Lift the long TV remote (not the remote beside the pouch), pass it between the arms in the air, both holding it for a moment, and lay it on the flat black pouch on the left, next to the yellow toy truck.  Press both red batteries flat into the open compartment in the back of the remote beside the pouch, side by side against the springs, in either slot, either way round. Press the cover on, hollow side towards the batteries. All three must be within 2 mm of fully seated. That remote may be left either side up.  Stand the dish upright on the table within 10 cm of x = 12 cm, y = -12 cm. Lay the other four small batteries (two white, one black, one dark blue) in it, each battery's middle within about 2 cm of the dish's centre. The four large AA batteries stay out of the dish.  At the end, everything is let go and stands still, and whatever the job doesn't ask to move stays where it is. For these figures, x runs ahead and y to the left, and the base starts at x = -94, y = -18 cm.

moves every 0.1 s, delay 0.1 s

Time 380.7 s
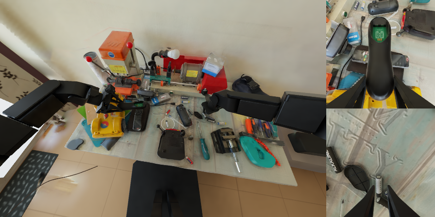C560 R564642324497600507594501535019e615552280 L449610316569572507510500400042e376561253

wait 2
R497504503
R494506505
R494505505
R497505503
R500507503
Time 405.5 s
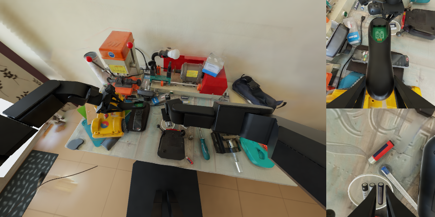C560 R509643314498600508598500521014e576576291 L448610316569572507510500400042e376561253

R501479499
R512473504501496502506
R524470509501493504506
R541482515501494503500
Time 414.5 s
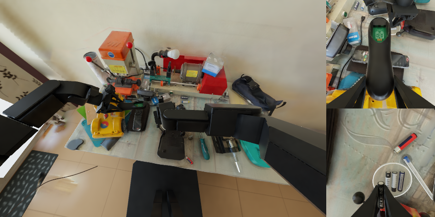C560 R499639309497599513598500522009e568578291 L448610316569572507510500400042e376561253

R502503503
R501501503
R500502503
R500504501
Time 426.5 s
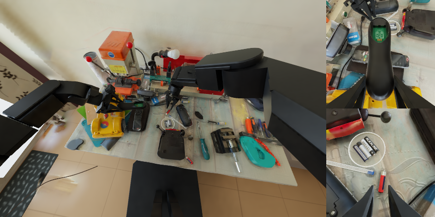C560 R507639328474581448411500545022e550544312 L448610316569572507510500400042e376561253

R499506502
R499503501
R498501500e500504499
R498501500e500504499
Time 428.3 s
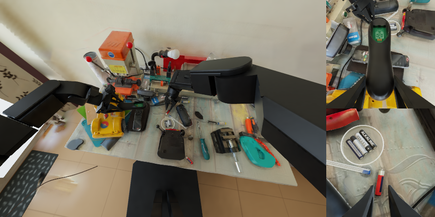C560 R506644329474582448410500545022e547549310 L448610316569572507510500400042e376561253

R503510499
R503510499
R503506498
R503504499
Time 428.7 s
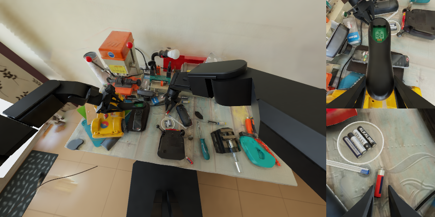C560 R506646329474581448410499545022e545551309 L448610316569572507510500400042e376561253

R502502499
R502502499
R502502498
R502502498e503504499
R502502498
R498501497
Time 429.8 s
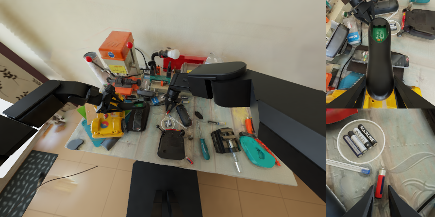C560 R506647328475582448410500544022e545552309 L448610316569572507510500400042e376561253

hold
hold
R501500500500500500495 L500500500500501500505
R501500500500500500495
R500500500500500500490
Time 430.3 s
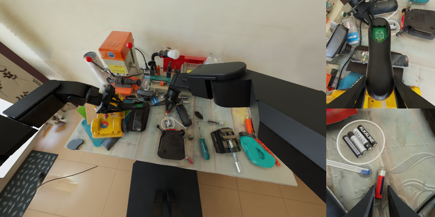C560 R506647328474582448410500544018e545552309 L449610315569572506509500400042e376561253

R499500500500500500492
R500500500500500500494
R501500500500500500495
R500500500500500500495
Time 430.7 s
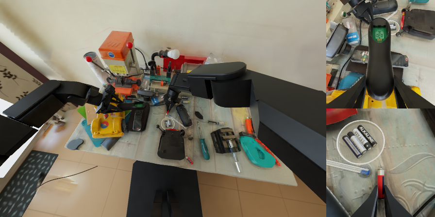C560 R506647328474582448410500544009e545552309 L448611315569572506509500400042e376561253

R500500500500500500495
R499496500500500500505
R499492500
R499480501
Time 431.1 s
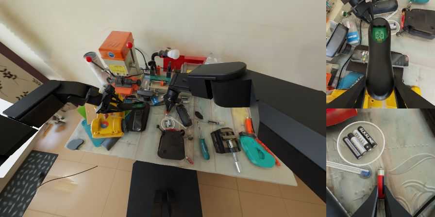C560 R506647327475581448410501544009e546551309 L448611315569572506509500400042e376561253

R504471504
R508460510
R509458509
R507461505501500501500
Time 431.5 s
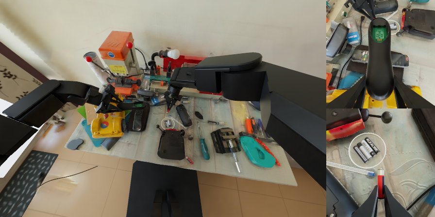C560 R508637328475581447410502544009e553546311 L448610315569572506509500400042e376561253

R510471506502508500500
R513479509503515498500
R520484512502518498500
R521486512502518498500
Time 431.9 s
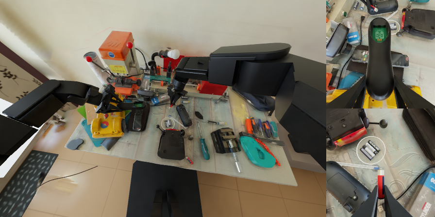C560 R512628330471584454418503557009e564540312 L448610316569572506509500400042e377561253

R521488511503518498500 L511502505
R520491508502518499500 L521504510
R520491508501518499500 L535505513
R519490510502518499500 L540507513
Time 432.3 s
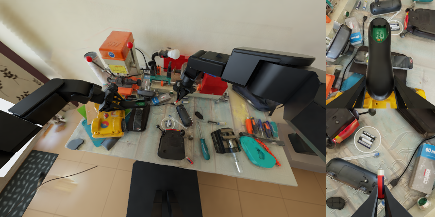C560 R521624335466588466435504576009e578543308 L452611319568573507510501401042e379562256

R512492507502511501500 L527504508
R513493507501511501500e519497493 L525504509
R518492509502515497500e521494493 L528507512
R522495509502511495500 L527504510
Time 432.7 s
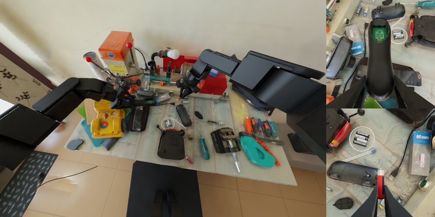C560 R525621337461588474451504587009e587547303 L462613323569572507510500401042e385568262

R522493511502512498500 L530504508
R519491512503515497500 L528507512
R518495508502511498500e517489495 L525505510
R519496504501510498500e518487495 L529504508
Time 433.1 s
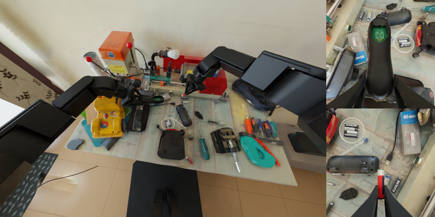C560 R531618341460591485469502595009e594546300 L472615328569572507510500400042e392572268

R522494507502513495500 L528507512
R516488510503510498500 L525504509
R514490507502507498500 L528504508
R510491507502507498500 L529509511
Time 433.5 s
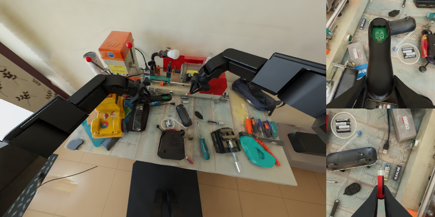C560 R538618343463592492485502599009e600544298 L482617332570572507509501400042e399575274

R508492504502504499500 L526506509
R505494503 L526506506
R503495503 L521510507
R502495503 L517507505
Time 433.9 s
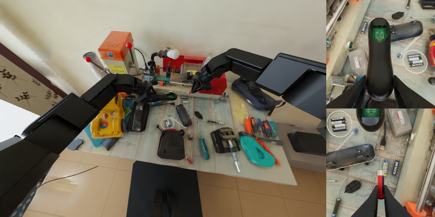C560 R540617344464593495489501599009e602543296 L490620336569572507509501400042e406577278

R502495503 L520506503
R502495503 L517507505
R502496502 L517508505
R502498501 L514505502
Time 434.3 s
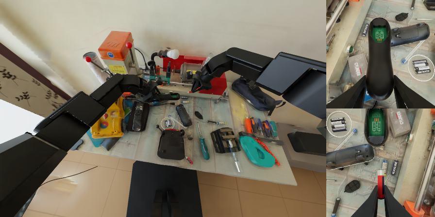C560 R540616344464593495489501599009e602543297 L495623338569572507510501400042e411578281

L511504501
L510505501
L512504501
L512503501
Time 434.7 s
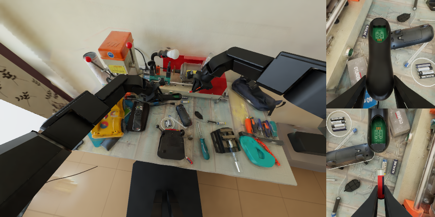C560 R540616345464593495489501599009e602542296 L498625339569572507510500400042e414578282

L511503501
L511503502
L510503500
L508501500
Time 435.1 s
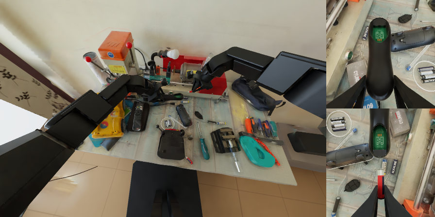C560 R540616345464593495489501599009e602542296 L501626340569572507510500400042e416579284

L505500499
L505499499
L505499498
L505499498
L505499499
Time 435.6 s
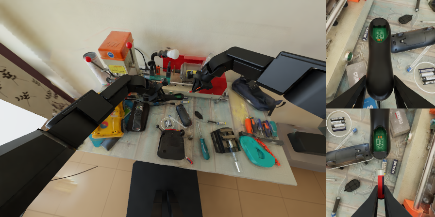C560 R540616345464593495489501599009e602542296 L501626340569572507510500400042e417579284

L503499499
hold
hold
hold
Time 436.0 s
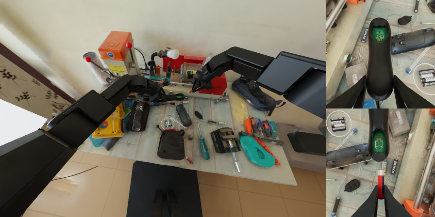C560 R540616345464593495489501599009e603542296 L502626340569572506509500400042e418579284

B504495496
B504490493
B504485489
B505481489
B505480487
B505480487
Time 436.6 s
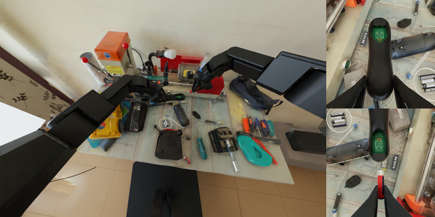C560 R543617344464593495489501599009e606544297 L505628339569572507510500401042e421580283

B505480488
B504480488
B504480488
B504480488
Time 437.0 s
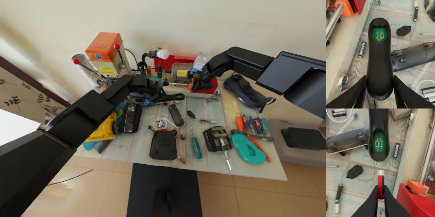C560 R545614345464593495489501599009e607540297 L506624341569572507509500400042e422577285

B504480488
B505480487
B505480487
B505480487
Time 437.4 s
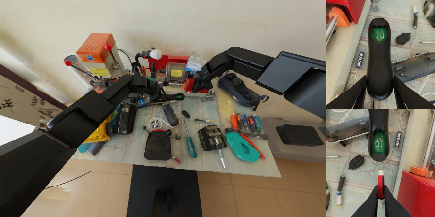C561 R545618344464593495488501599009e608545297 L507629339569572507510500401042e423581282

B505480488
B505480488
B504480488
B504480488
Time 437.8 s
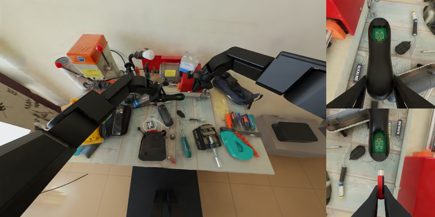C560 R545616344464593495489501599009e607542296 L507626339569572507510500400042e423579283

B504481488
B505481487
B505481487
B505481488
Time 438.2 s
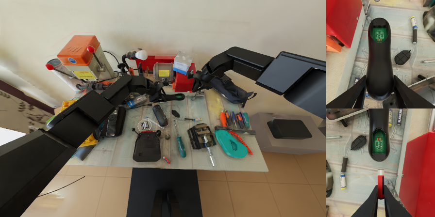C560 R545616345464593496490501599009e607542297 L506626341569572506509500400042e422579285

B505480488
B505480488
B505480488
B504480487
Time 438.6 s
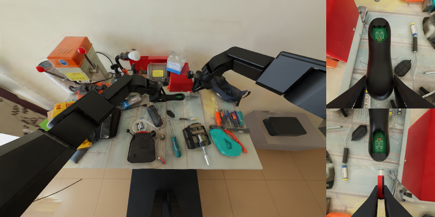C561 R543619345464593495489501599009e605545297 L505629340569572507509500400042e421582284

B504480488
B504480487
B505481487
B505486491
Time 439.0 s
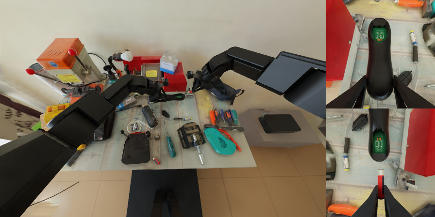C560 R543619345464593495488501599009e605545298 L504629340569572507510500401042e420582283

B504490495
B504495498
hold
hold
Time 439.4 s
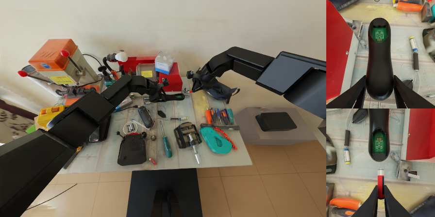C561 R543617342464593495489501599009e606544295 L505628337569572507510500400042e421580281

hold
hold
L502513498500501500500
L503527497
R497509499 L503538496
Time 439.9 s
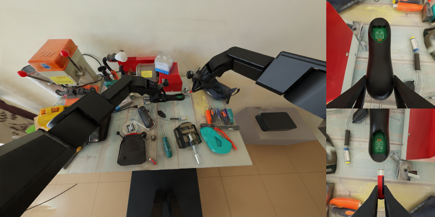C560 R543617347464593495487501599009e606543300 L505629342570571509511502401042e423580284

R494517498 L505540494
R493524496 L504537494
R489529493 L501533495
R487528492 L501525496
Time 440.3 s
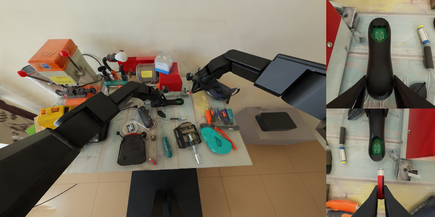C560 R543621348464593496488499599009e605545300 L506642342570571508510502401042e426581285

R488526495 L502518496
R491523495 L503513497
R491520495 L503512498
R491519495 L502508499
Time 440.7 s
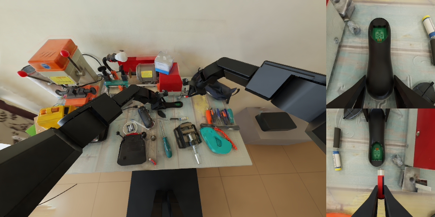C560 R540629347464593496488499599009e601550301 L506648341570571508511500401042e428581286

R490519495 L502506499
R492514494 L502505498
R493513494 L502505498
R494513496 L502505498
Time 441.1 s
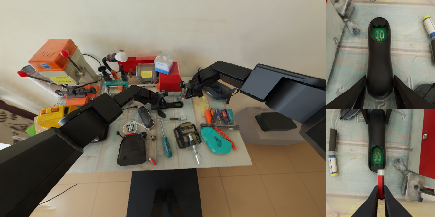C560 R537633347464593496488500599009e599552302 L506648341570571508511500401042e429581286

R493515495 L501505498
R493512494 L501505498
R494511494 L501505498
R494511496 L500505498
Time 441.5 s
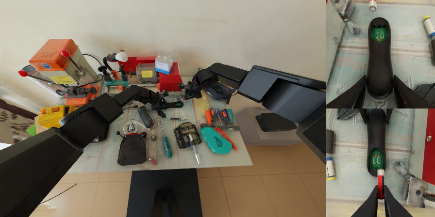C561 R536636342464593496490500599009e596553296 L506648337570571506509500400042e428581283

R494513495 L499505498
R493514494 L499505498
R495511494 L499505498
R496508495 L499504498
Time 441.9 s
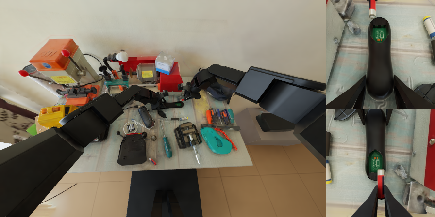C561 R535638342464593497490500599009e595554297 L507648337571571506509500400042e428581283

R497506495 L499504498
R497506495 L499504498
R497506495 L498504498
R497506495 L499504498
R497505496 L499504498
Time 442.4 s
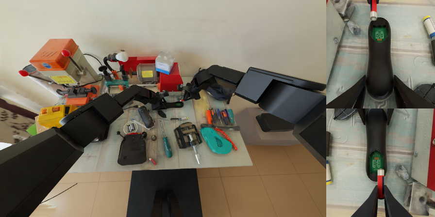C561 R535639341464593496490500599009e595555297 L507648337571571506509500400042e428581283

R497502498 L498504498
L499504498
L499504498
L499504498
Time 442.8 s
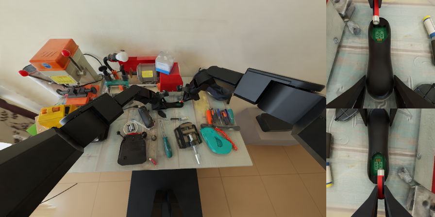C561 R534639341464593495489501599009e594556296 L507648337571571506509500400042e428581283

L499505498
L499504498
R499504498500501500500 L498504498
R497508495 L498504498
R496509493 L499504498
R495507495 L499504498
R495505499 L499504498
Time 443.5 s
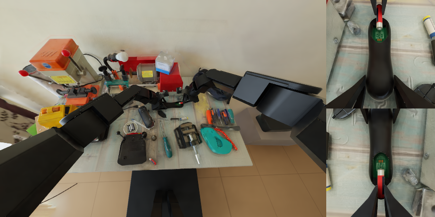C561 R534643339464593496491501600009e594557296 L507648337570571506509500400042e428581283

R496506499 L499504498
R498508500 L499505498
R499508499 L498504498
R498505501 L499505498
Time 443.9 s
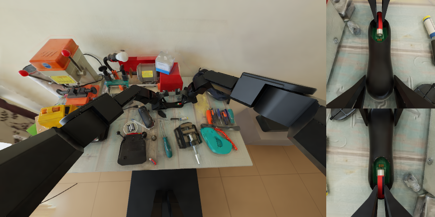C561 R532644339463593496490500600009e592558296 L507648337570571506509500400042e428581283

R496504501 L499504498
R495503501 L498504498
R494502502 L499504498
R494502501 L499504498
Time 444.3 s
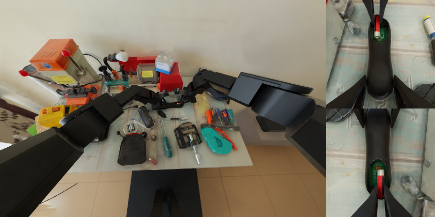C561 R531645340463593496491501600009e591559297 L507648337570571506509500400042e428581283

R495502500 L499504498
R495502500 L499504498
R495502500 L499504498
R495502500 L499504498
R495502500 L498505498
R495502500 L499504498
R495502500 L499505498
R495502500 L499504498
R495502500 L499504498
R495502500 L499504498
R495502500 L499504498
R495502500 L499504498
R495502500501500499514 L499505498
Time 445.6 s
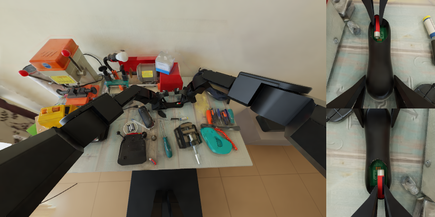C561 R531645340463593495491501600009e590559297 L507648337570571506509500400042e428581284

R495502500501500499506 L498505498
R495502500 L499504498
R495502500 L499504497
R495502499 L499504497
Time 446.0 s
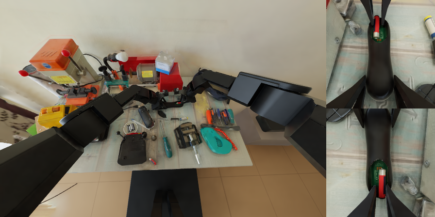C561 R531645340464593496491500600015e590559297 L506648337570571507509501400042e428581284

R495502499 L499504496
R495502499 L499505496
R497499500 L499504497
R498495500 L499504497
R500492501 L499504497
R502489502 L499504497
R503489503500500505495 L499504497
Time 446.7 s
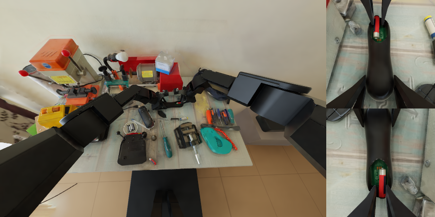C561 R531645340465594496491501600015e590559297 L506648337570571507509501400042e428581284

R503491502500499509495 L499504497
R512493504500501512495 L499504497
R517493504499502514500 L499504497
R521495506499503514500 L499504497
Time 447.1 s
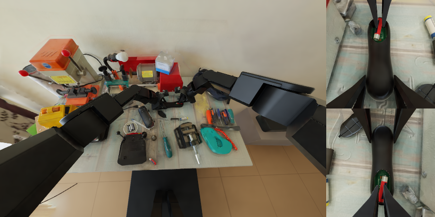C561 R527642339449586493488501599006e592558296 L506648337570571507509501400042e428581284

R520496505499503514500 L499503498
R517498502498502512500 L499503498
R516501501498502510500 L499503498
R514506500499502504500 L499503498
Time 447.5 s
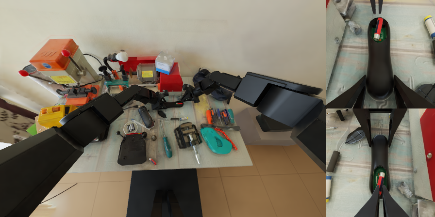C561 R530639340431572493489500599005e594558295 L506648337570571507509501400042e428581284

R512510500 L499504497
R509508499499501500500 L499503498
R507504500 L499503498
R507503501 L499503498
